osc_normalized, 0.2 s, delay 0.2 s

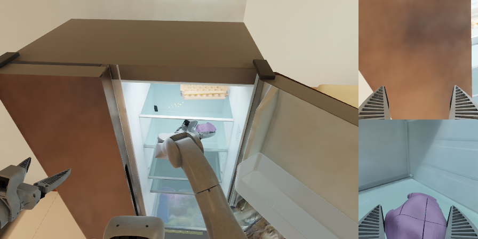R 741 -232 26, 70 -64 -32, -68 -74 0, 119. L 248 331 284, 93 0 -36, -11 -96 -26, 119. Camera -197 -103 851, 78 2 -63, 2 -100 0

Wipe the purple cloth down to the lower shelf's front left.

[0.000, 0.000, 0.000, -0.001, 0.012, -0.011, -0.23, 0.000, 0.000, 0.000, 0.000, 0.000, 0.000, -0.98]
